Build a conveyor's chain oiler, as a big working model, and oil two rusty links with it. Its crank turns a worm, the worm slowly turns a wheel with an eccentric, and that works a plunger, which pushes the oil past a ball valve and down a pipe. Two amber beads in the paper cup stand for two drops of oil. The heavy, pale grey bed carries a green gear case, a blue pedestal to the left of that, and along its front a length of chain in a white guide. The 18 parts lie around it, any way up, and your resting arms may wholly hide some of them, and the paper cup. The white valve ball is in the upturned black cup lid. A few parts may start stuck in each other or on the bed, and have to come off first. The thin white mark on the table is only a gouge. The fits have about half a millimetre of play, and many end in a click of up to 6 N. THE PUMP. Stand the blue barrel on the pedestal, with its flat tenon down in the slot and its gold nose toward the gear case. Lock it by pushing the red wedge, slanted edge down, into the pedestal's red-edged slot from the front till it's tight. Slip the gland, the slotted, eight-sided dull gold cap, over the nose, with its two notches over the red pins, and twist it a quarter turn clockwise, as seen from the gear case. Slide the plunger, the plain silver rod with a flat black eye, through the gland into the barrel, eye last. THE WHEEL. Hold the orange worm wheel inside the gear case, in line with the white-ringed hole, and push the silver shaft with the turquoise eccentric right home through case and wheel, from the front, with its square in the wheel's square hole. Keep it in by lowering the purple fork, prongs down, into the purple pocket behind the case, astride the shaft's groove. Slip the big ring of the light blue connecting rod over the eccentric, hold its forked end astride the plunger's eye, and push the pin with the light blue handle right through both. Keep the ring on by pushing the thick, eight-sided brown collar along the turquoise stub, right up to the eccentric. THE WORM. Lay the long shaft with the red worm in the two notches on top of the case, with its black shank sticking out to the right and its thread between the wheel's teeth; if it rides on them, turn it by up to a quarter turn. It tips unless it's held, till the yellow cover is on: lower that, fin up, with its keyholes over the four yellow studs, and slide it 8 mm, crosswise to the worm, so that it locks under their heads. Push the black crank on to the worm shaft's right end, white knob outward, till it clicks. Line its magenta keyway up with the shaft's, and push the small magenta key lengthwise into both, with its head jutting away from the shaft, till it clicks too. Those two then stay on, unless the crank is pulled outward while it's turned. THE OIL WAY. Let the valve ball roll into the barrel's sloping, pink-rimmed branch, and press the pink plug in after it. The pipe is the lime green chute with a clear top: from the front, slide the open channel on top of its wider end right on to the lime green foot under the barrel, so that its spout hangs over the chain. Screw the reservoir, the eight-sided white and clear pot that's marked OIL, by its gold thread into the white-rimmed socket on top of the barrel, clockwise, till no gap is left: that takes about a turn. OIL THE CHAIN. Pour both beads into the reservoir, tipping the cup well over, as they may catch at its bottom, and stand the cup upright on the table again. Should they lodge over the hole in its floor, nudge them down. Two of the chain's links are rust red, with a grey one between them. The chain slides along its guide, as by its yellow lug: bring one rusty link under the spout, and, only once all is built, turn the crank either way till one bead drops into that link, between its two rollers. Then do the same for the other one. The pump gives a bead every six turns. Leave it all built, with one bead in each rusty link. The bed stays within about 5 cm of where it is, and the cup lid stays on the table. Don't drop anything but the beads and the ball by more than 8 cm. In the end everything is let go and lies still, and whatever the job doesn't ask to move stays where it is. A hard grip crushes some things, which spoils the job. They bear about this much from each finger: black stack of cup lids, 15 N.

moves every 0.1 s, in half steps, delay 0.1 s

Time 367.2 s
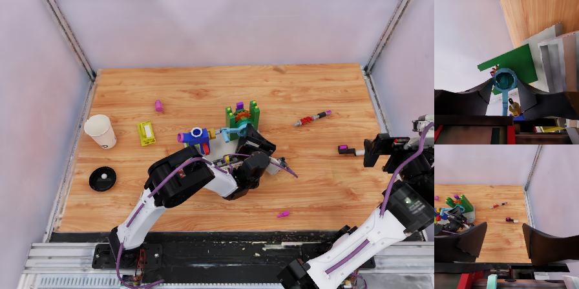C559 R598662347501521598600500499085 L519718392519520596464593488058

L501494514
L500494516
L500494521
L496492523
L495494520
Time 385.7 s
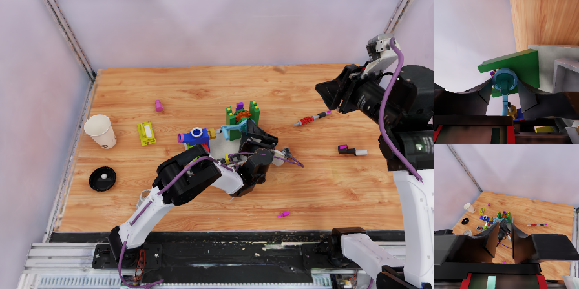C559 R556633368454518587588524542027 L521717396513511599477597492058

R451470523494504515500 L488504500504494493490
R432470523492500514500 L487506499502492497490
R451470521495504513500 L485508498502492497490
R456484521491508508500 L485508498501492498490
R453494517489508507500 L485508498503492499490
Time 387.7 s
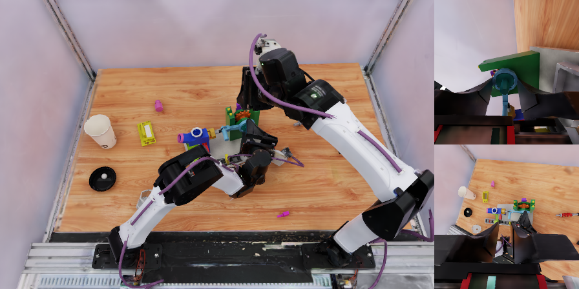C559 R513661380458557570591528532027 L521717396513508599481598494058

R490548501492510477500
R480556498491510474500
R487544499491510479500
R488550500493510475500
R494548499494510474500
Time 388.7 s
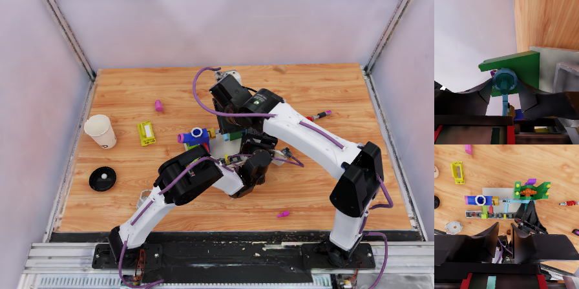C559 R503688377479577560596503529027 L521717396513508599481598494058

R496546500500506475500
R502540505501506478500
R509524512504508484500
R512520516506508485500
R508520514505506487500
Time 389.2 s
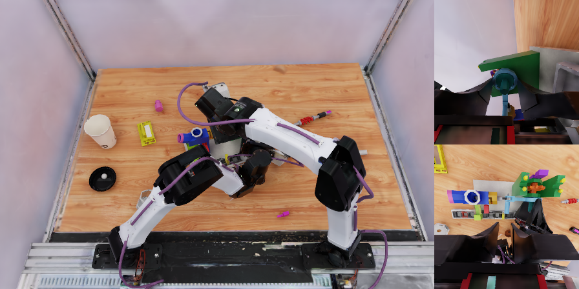C559 R501700377489581558595492530027 L521717396513508599481598494058

R507518513507504488500
R505512512506504490500
R505510512508504491500
R506512510506504490500
R507512511506502490500
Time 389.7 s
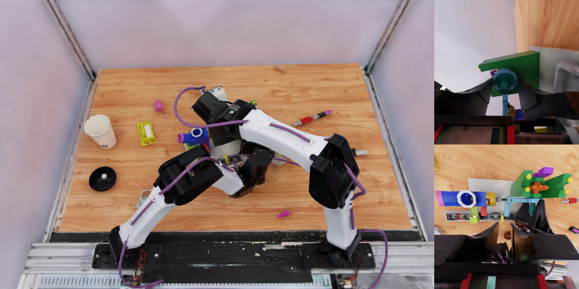C559 R500704378493582557595488529027 L521717396513508599481598494058

R507512511506502490500
R508506509506502490500
R509502508505502491500
R510500506505502491500
R510496506507502492500
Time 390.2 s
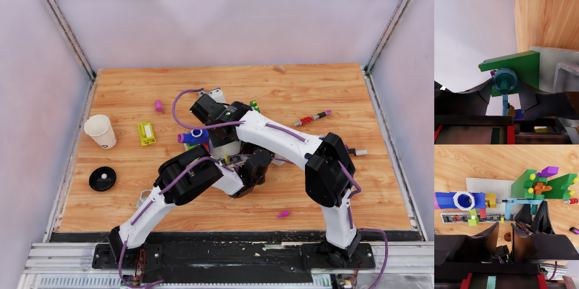C559 R500707378494582557595486529027 L521717396513508599481598494058

R510494506507502492500
R510494506507502492500
R510496506506502494500
R507496504503502495500
R506498501
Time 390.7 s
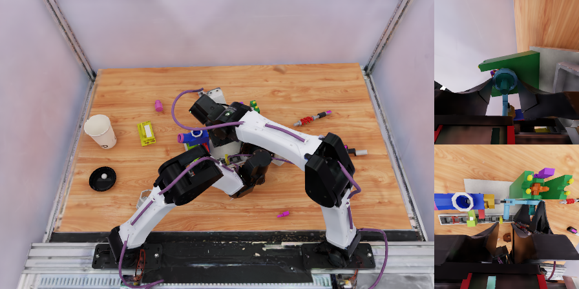C559 R500706379496581559595484528027 L521717396513508599481598494058

hold
hold
hold
hold
R502510505
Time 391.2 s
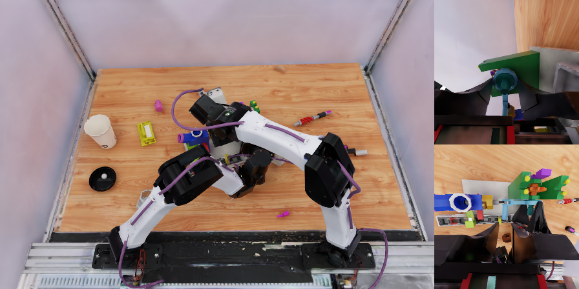C559 R501706379498580560594482528027 L521717396513508599481598494058

R499516513
R499522518
R499520518
R500516521
R500514521502500505500
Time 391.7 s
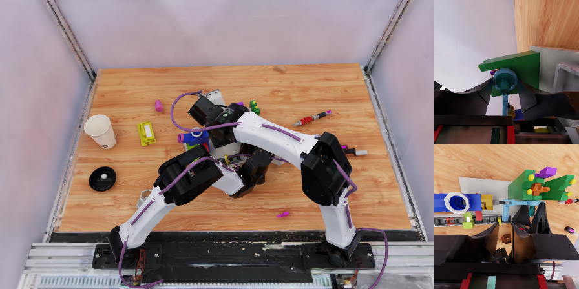C559 R501709379499581559594480529027 L521717396513508599481598494058

R502518522
R503524523
R506530522
R506530517
R505524512
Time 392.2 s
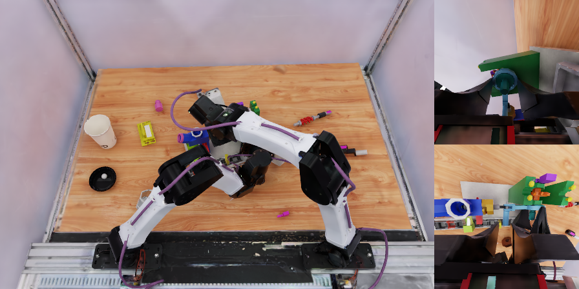C559 R500710382498580560594481529027 L521717396513508599481598494058

R505518507
R505514507
R506514506
R506514506
R504512505
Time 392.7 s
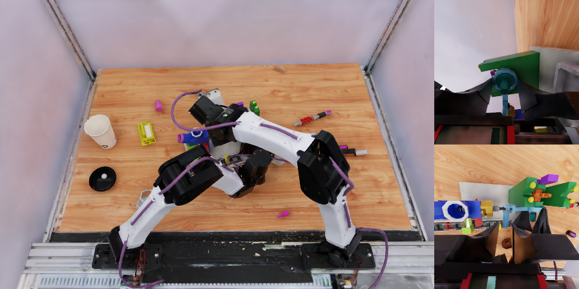C559 R500711383498580560594481529027 L521717396513508599481598494058

R501506503
hold
hold
hold
hold
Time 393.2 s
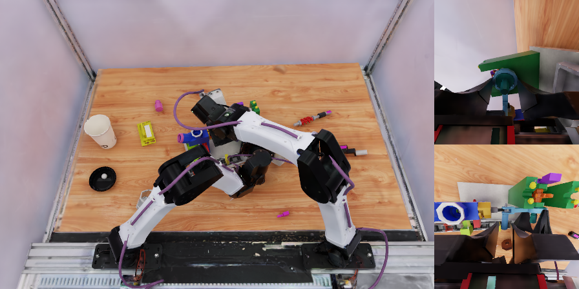C559 R501713383497580559594483529027 L521717396513508599481598494058

hold
R502504501
R502508505
R502506505
R500504504
R501504503
R501504503
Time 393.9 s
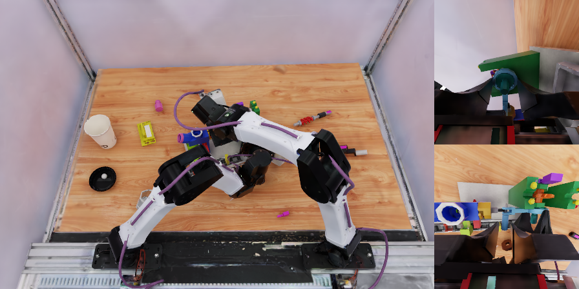C559 R501713383497580559594483529027 L521717396513508599481598494058

R501504503500500500474
R501504503498500499474
R501504503498500499483
R501504503498500499487
R501504503500500500487
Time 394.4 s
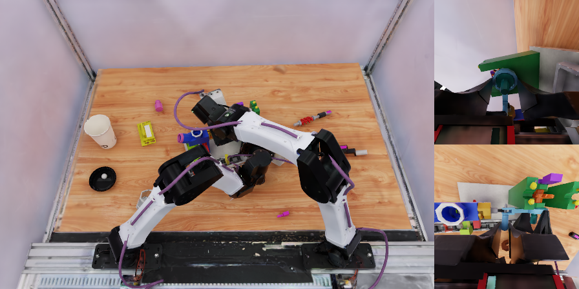C559 R501713384497580559594483529015 L521717396513508599481598494058

R499502502500500500487
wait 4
R501504494497500498490
R503508486495498497490
R505510480491496495490
R506514473490496494490
R507514472488496493490
R508516470488496493490
R511516469487496490490
R510510471492498493490
R510504474498500496490
R509504475
R509504475
R508502474
R508502474
R508502474
R508502474
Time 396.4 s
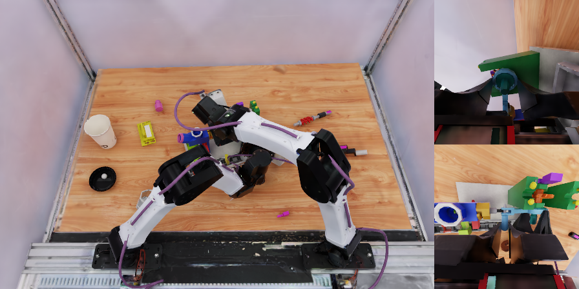C559 R501714384497580560594482529014 L521717396513509599481598494058

R508502474
R508500474
R506500478
R505500480
R506500481
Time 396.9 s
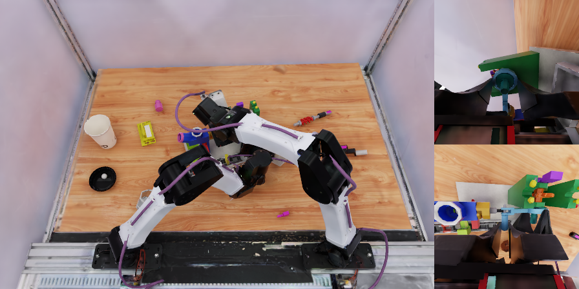C559 R501714383497580560594482528014 L521717396513509599482598494058

R505498482
R506498485
R506498485
R506498485
R506498485
R506498485
R506498485
R506498485495498497490
R506498485
R506498485495498497490
R506498485495496497490
R508508477491496495490
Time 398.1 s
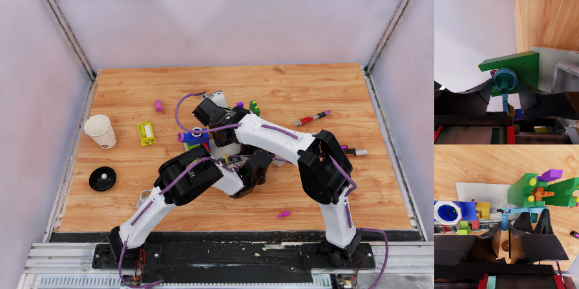C559 R501714383497579561595483527014 L521717396513509599482598494058

R511518469486496492490
R514522462483494490490
R516524456479494488490
R519528451478492485490
R523530444475492484490
R523530444475492484490
R523530444475492484490
R516516459487496490490
R510502471497498498490
R509504473
R509504473496498495490
R509504473492498493490
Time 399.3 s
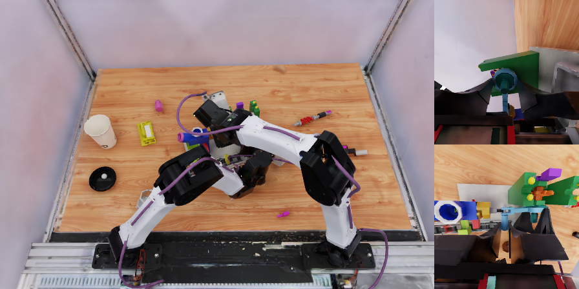C559 R501714383496578562595484526014 L521717395513509599481598494058

R510504474492498493490
R510504474492496493490 L498500503
R510504474491496492490
R511506472491496492490
R510504471491496492490 L498500503
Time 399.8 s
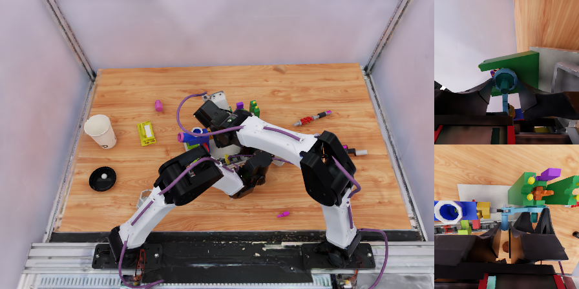C559 R501714383496578563595484526014 L521717395513509599481598494058

R510504474491496492490
R510506474491496492490
R509506473491496492490
R511506472491496492490
R510506474491496492490
R516510459486498501490
R521516443480500507490
R520516445480500507490
R524520433474498506490
R529524424469496503490
R528524422467494502490
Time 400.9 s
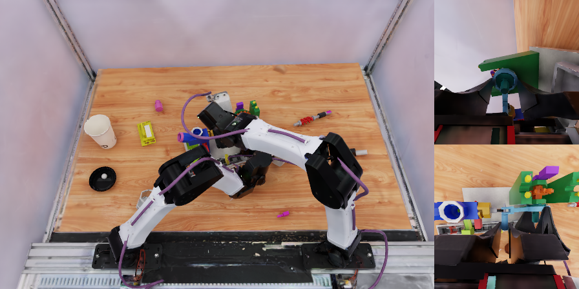C559 R501713383491575566597491523014 L521717395513509599481598494058

R529518420473494491490
R530514418479492481490
R529512424482492476490
R526510430485492473490
R525508436486492472490
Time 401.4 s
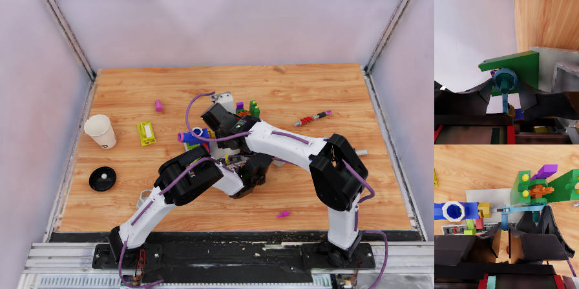C559 R501713382489573567598495522014 L521717395513509599481598494058

R522508441488492473490
R522508441485492473490
R522510441484490475490
R522510441483490477490
R522510441482490476490
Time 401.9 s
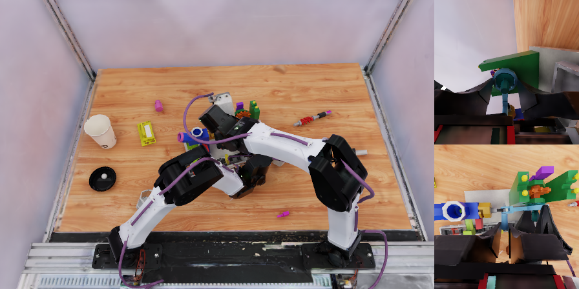C559 R501712382491572569598492521014 L521717395513509599481598494058

R522510441482490476490
R522510441482490476490
R522510441482490476490
R522510441482490476490
R522510441482490476490
R522510441482490476490
R522510441482490476490
R522510441482490476490
R522510441482490476490
R500500500500500500490
hold
R503504490
R504502489
R502502488
R502502488
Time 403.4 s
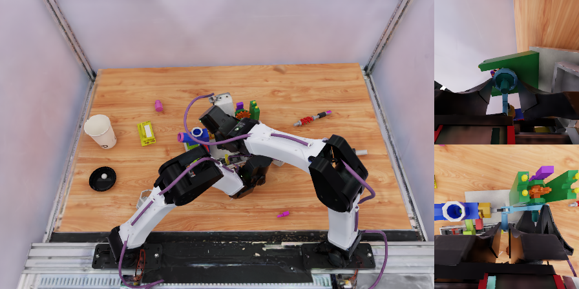C559 R501713382491571570598493520014 L521717395513509599481598494058

R502502488
R502502488
R512520463487488490490
R520536440477478484490
R522536437476478482490
R530546418466474474490
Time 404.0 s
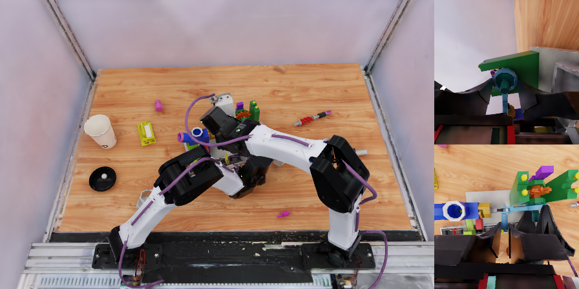C559 R501713382489570571598494521014 L521717395513509599481598494058

R536552403460472468490
R539556398458472465490
R539550403464478459490
R538550404463480461490
R538550404463480461490
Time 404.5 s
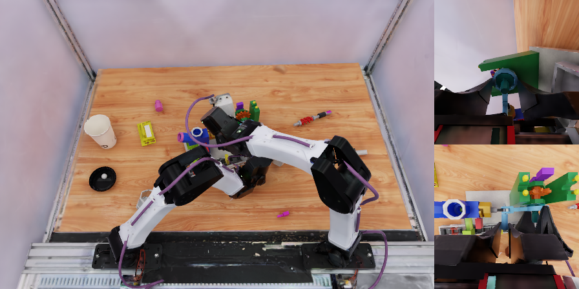C559 R501712382489570571597492523014 L521717395513509599481598494058

R538550404463480461490
R538550404463480461490
R538550404463480461490
R538550404463480461490
R538552404463480461490
R538552404463480461490
R538552404462480462490
R538552404462480462490
R538552404462480462490
R538552404462480462490
R538552404462480462490
R500500500500500500490
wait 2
R500502496
R500502496 L498500503500500500514
R500502496 L498500503500500500509
R500502496 L500500491502500492508
R500502496 L516492479506504490500
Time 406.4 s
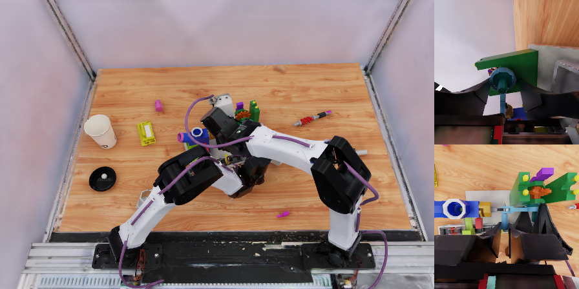C559 R501713381489570570597491524014 L519718396511509599485599493068

R499500506 L522492473508506491500
R499500506 L523492467509506489500
R499500506 L528494463509508489500
R499500506 L527494460510508487500
R499500506 L530494464508508491500
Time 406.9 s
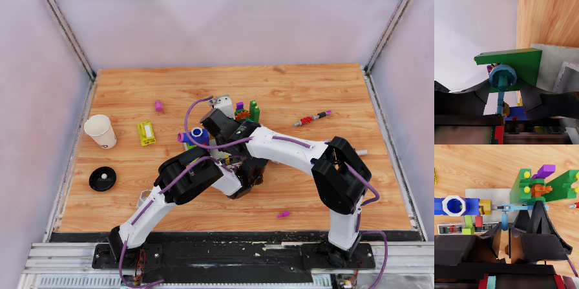C559 R501713381489570570597491524014 L517718396509505599494600495067

R499498506 L535492467506510497500
R499494506 L541490473504512500500
R498490508 L542488475505514503460
R498486508 L543486476504516505460
R498486508 L543494476503516511460
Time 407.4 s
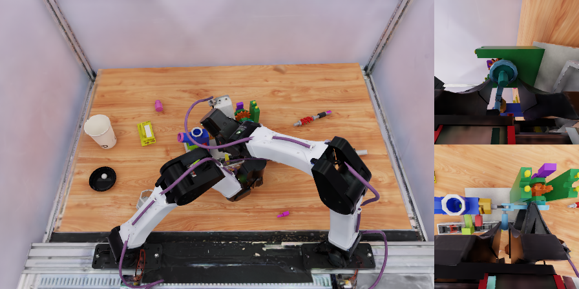C559 R501713381489571570597491524014 L515717394506502600502600498055

R498486508 L543498476501516514460
R498486508 L543498476501516514460
R497486510 L541498477500516512460
R497488510 L536498481500514512490
R494486510 L532492488502514505490
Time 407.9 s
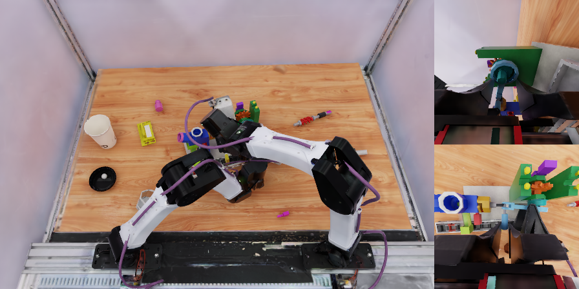C559 R503714379491572568596489524014 L517719392507503600498600497053

R481478517508500509490 L517478503504508498490
R479478520510500510490 L515478506504508498490
R479478520510500510490 L515478506504508498490
R479478520508500509490 L515480506504508498490
R479478520508500509490 L515480506504508498490
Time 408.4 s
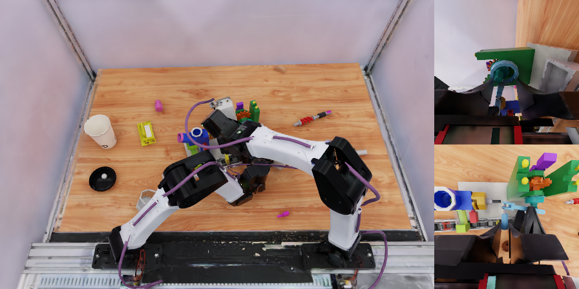C559 R504714379493573567596488524014 L518720391508504600495600497053

R479480518508500509490 L516482504503508495490
R479484516507500511490 L514482503502508492490
R480486514506498510490 L515484502503506490490
R479486513506498510490 L513484501502506492490
R480488512507498508490 L512486500502504492490
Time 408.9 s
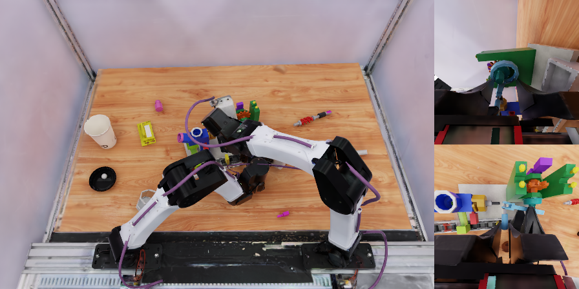C559 R504713380493573568596488523014 L519719391509503600493600497053

R479488509507498508490 L512486500501504494490
R479488509505498507490 L511488497501504494490
R480488507504498509490 L511488497501504494490
R479488504504498509490 L511488497501504494490
R480488503504498509490 L512488495502504492490
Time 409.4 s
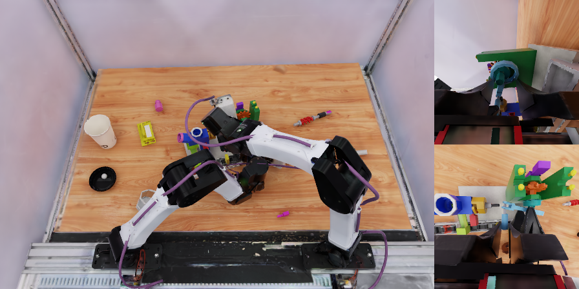C559 R504713381493572569597488523014 L518719392510503599493600497053

R480490503502498508490 L512488495502502492490
R481490501502498508490 L512488495502504492490
R481490501502496508490 L512488495502504492490
R481490501502496508490 L512488495502504492490
R481490501502496508490 L512488495501504494490
R481490501502496508490 L512488495501502494490
R481490501502496508490 L512488495501502494490
R481490501502496508490 L512488495501502494490
R484490491503496506490 L507488495499496493490
R486488480502494505490 L504486493497490494490
R488488473500494504490 L499486493494484494490
R491488463501492503490 L496486491494478494490
R495488456499492502490 L494484490494476494490
R496488450499490502490 L493484487495476493490
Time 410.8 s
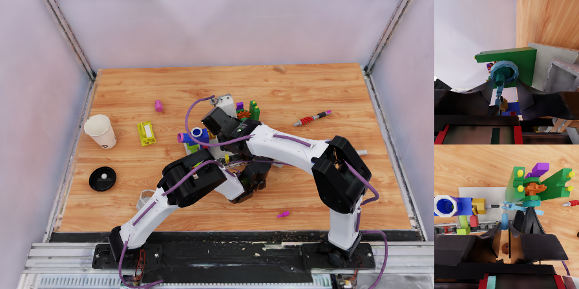C559 R504713381493571570597488522014 L518719392506505600492600495053

R498488446497490501490 L492484486496476491490
R499490444497490501490 L491484488496476491490
R502492444496490500490 L488484489496476491490
R503494442495490497490 L487486490496476491490
R504494445495490497490 L487488490499480490490
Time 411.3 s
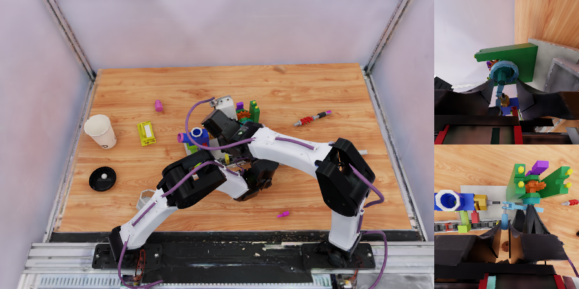C559 R504711379492571570596487523014 L518718391497508600490599491053

R502496448495490497490 L488488493501484489490
R505498450494492499490 L490490494501486489490
R506498453494492499490 L491490495501488489490
R506498453494492499490 L493490496502488488490
R505498455494492499490 L492488498502490488490
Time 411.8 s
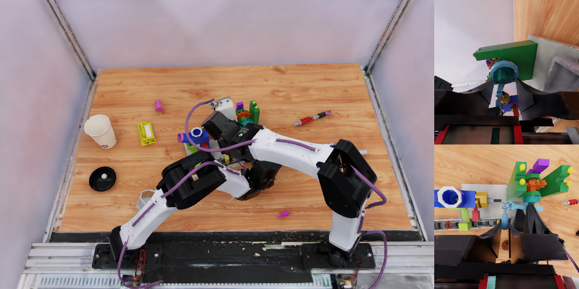C559 R504711378491570570596487524014 L517718391493510599490599490053

R505498459494494499490 L492490498503492490490
R502500471495496497490 L492494502501496494490
R502506480493498496490 L494502506
R503510486495498497490 L499508506
R503510490495500497490 L499508506
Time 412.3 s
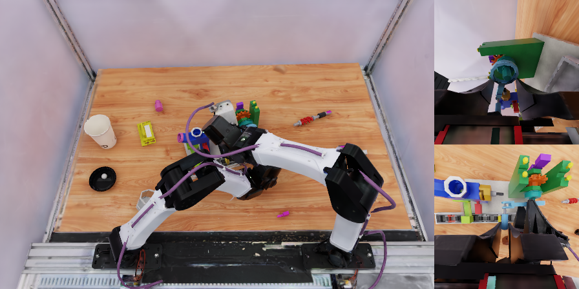C559 R504710373489571570595487527014 L517715389489508599496600491053

R502508492 L499506506
R503508495 L499506506
R503508495 L500506504
R503508495 L500506504
R503508495 L500506504
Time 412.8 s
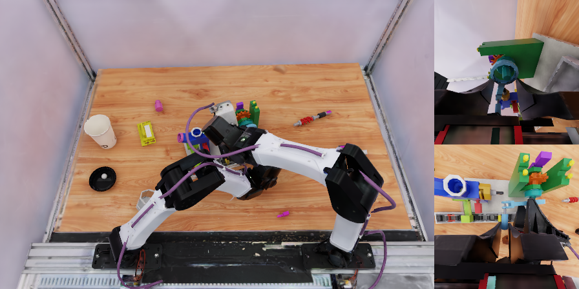C559 R504710373490571570596487527014 L517716390490509599497600491052

R503508495 L500506504
R502508497 L500506504
R502508497 L502506504
R502506497 L503506502
R502506497 L502504501
R500506496 L502506501
R500506496 L502504501
R499506497 L502504501
R499506497 L502506501
R499506497 L502504501
R499506497 L502506501
R499506497 L503504499
R495506497 L497506501
R489506499498496499490 L492508502497504501490
R487508499 L485508503496506500490
R482508499 L484510500496508500490
R476508502 L480508498496510500490
R470506508503496502490 L478502499495508497490
R466504511503496502490 L478498499497508494490
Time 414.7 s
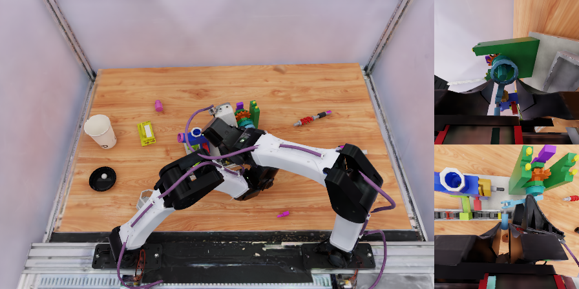C559 R504711371490573568595486528014 L515718389493511599493599488052

R465500513505496503490 L478492499496506491490
R468496516505498503490 L481488501499504490490
R472496517505498503490 L486486501500502491490
R480496519504498505490 L493486505501502494490
R485498522 L499488506501504494490
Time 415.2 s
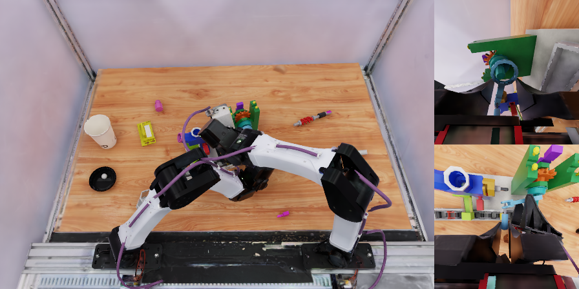C559 R503712371490573568595486529014 L513719389496513599494599487052

R488496525 L502488508501504494490
R491496527 L506488510501506494490
R494496531505498503490 L508488514501506494490
R497496533505498503490 L510486515501508494490
R494496531505498503490 L508486514501506494490
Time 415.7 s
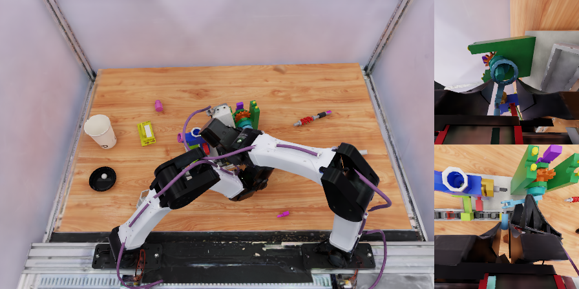C559 R503712372490573568595486529014 L514719390498514599494599486052

R492496530504498505490 L505486512501504494490
R490496526504498505490 L503484511504502493490
R488496525506498506490 L501484510504500493490
R488496525506498506490 L501484510504500493490
R488496525506498506490 L500484509504500493490
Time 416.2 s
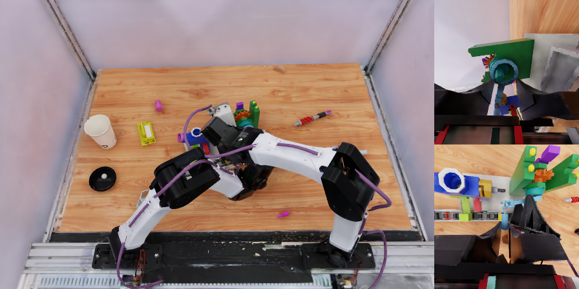C559 R504712372490573568595486529014 L515719390500514599493599486052

R488496525506498506490 L500484509504500493490
R486496524506498506490 L500484509504500493490
R486496524506498506490 L500484509504498493490
R486496524506498506490 L500484509504498493490
R486496524506498506490 L500484509504500493490
R486496524506498506490 L500484509504498493490
R486496524506498506490 L500484509504498493490
R488492525506498506490 L502482505502496501490
R491486527506498506490 L502480504501494507490
R493482528505498507490 L502480504501490514490
R493478528507496508490 L503478502501488519490
R493474528506496510490 L501474503502484522490
R491472527506496510490 L495474502501482526490
R491472525505494512490 L491476500502480529490
